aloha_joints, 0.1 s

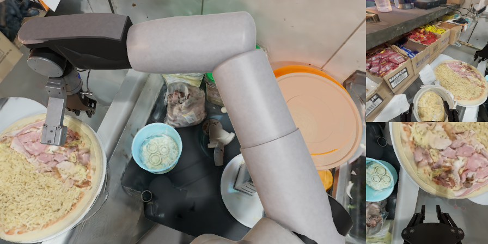R joints 108 20 -118 -67 26 0 70, 527 -77 261, 9 10 -99, 76 63 13, 25. L joints 73 64 -100 -116 -69 56 -43, 365 421 451, 74 -33 -59, -40 -92 1, 70. Camera 123 -92 885, 29 -25 -92, -67 -74 0
[1.270, 1.112, -1.746, -2.016, -1.200, 0.985, -0.749, 1.00, 1.879, 0.355, -2.054, -1.172, 0.460, -0.006, 1.229, 0.36]

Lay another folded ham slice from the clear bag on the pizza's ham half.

[1.270, 1.112, -1.746, -2.016, -1.200, 0.985, -0.749, 1.00, 1.902, 0.506, -2.090, -1.237, 0.442, -0.115, 1.269, 0.35]
